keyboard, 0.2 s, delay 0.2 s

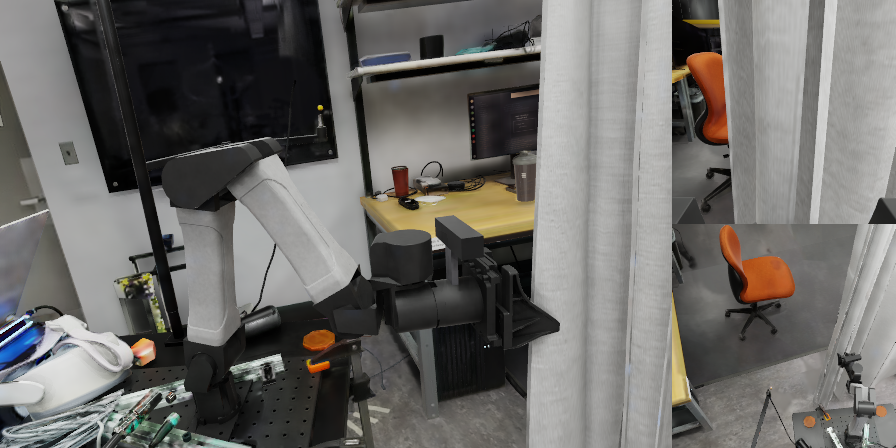R 227 305 493, 100 3 10, 10 0 -100, 36. Camera 454, -4 28 96, 99 13 0

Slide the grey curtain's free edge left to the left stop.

> a6 f1 w34 e1 x2
